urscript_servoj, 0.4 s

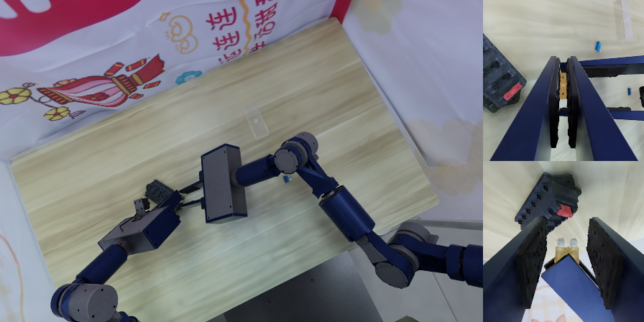R joints -67 121 88 -66 17 75 122, 454 150 81, 12 72 -68, -93 32 18, 28. L joints -102 -112 94 -117 -16 104 -9, 466 173 97, 35 -60 -72, -16 -79 59, 4. Camera 372 51 868, 14 -8 -99, -43 -90 1
servoj([-1.1769, 2.1161, 1.5288, -1.1449, 0.2888, 1.3054, 2.1338]) # right
rq_move(171) # right
servoj([-1.7738, -1.9481, 1.6336, -2.0449, -0.2728, 1.8163, -0.1524]) # left
rq_move(244) # left

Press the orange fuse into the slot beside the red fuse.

servoj([-1.2111, 2.1004, 1.5225, -1.1839, 0.3018, 1.3182, 2.1178]) # right
rq_move(174) # right
rq_move(255) # left
